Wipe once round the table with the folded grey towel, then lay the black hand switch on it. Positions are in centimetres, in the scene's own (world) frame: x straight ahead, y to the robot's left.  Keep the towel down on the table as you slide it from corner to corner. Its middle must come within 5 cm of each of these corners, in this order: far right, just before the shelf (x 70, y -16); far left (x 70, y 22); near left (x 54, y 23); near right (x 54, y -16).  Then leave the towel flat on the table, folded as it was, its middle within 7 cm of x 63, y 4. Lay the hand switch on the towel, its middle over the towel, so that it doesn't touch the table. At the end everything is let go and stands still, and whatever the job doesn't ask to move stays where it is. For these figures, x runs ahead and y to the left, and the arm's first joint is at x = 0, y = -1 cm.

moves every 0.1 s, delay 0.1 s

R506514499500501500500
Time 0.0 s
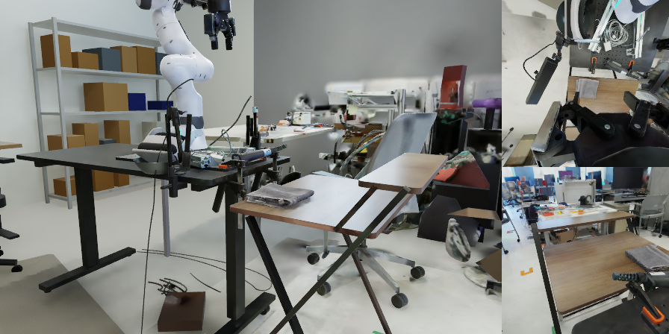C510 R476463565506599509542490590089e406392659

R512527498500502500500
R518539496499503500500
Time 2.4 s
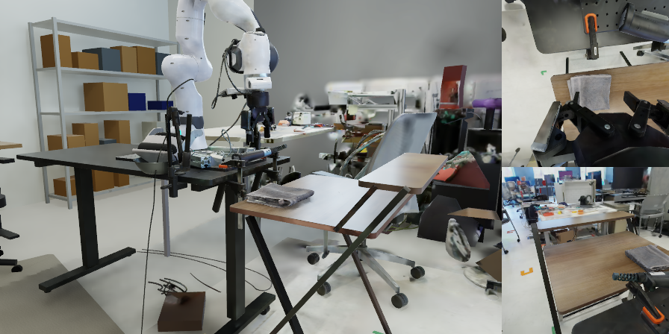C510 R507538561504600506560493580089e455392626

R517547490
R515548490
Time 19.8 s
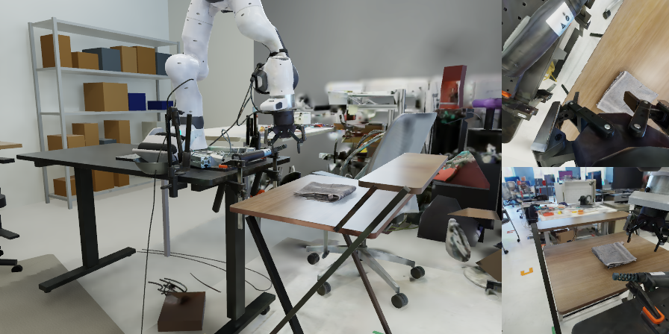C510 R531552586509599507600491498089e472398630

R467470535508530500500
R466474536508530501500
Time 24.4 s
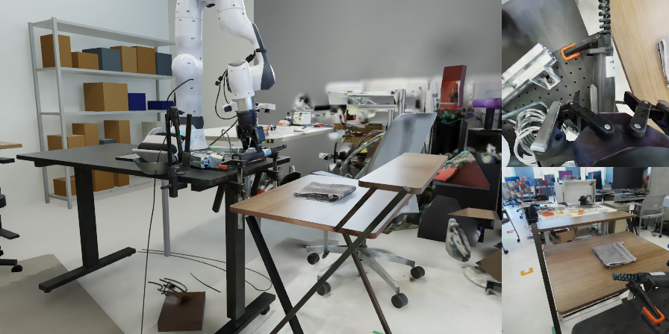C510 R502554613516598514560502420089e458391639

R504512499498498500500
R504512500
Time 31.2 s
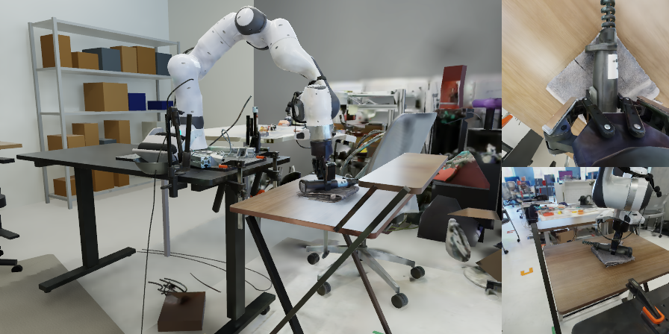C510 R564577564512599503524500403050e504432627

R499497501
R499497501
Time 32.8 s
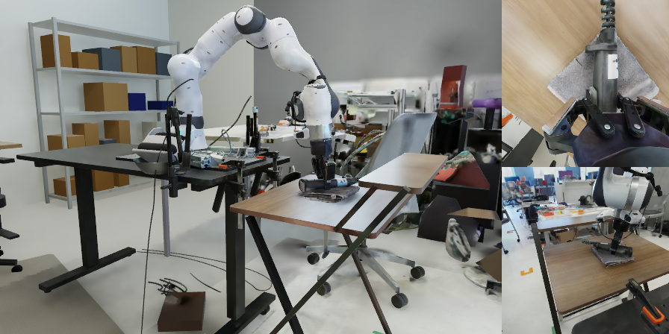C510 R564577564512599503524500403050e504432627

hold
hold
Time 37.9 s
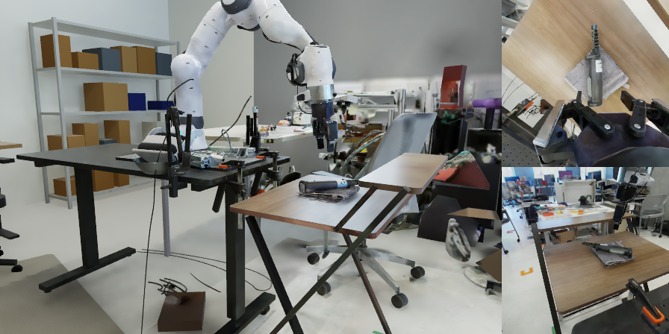C510 R564545564512599503523500403080e492413634

hold
hold
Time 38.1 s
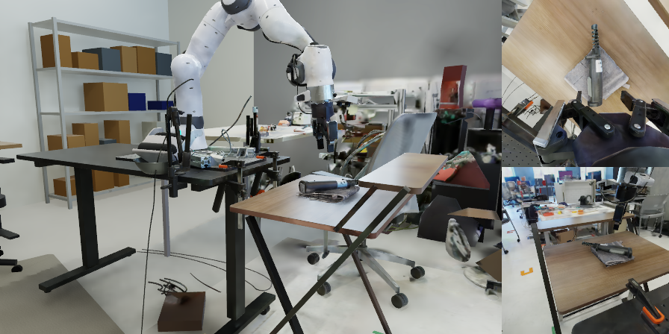C510 R564545564512599503523500403080e492413634

hold
hold
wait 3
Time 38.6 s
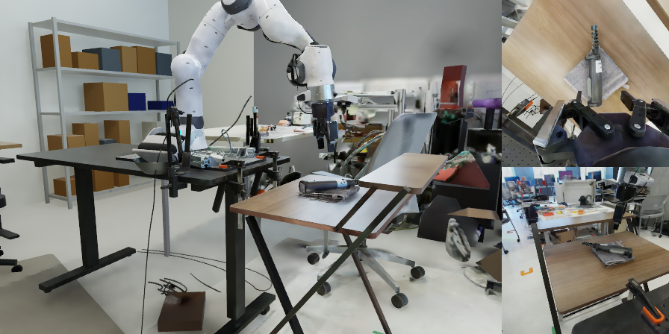C510 R564545564512599503523500403080e492413634

hold
hold
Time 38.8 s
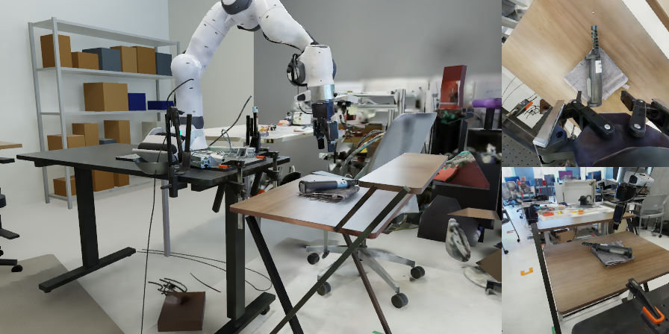C510 R564545564512599503523500403080e492413634

hold
hold
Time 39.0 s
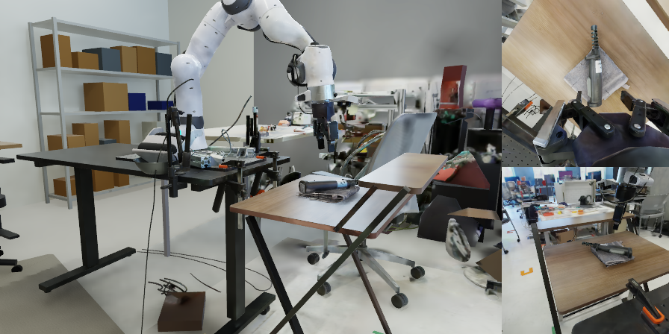C510 R564545564512599503523500403080e492413634

hold
hold
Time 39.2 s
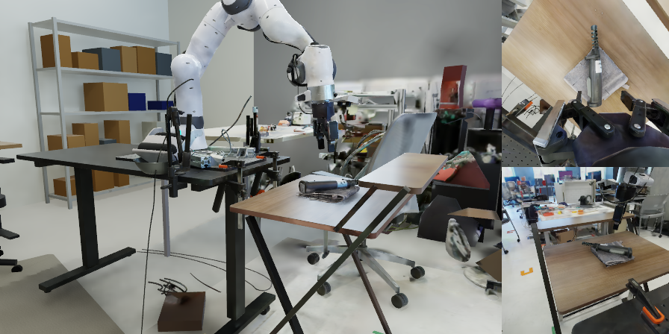C510 R564545564512599503523500403080e492413634

done
